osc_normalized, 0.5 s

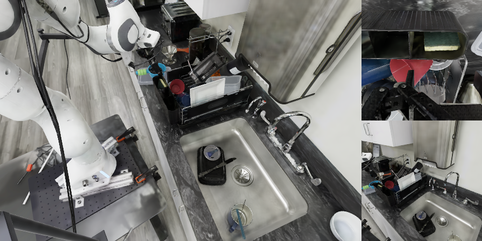R 432 219 237, 34 -6 -94, 15 99 -1, 80. Camera 120 -489 841, 32 51 -80, 85 -53 0

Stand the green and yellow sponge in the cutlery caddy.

[0.004, 0.004, -0.007, 0.005, 0.009, -0.002, -0.82]
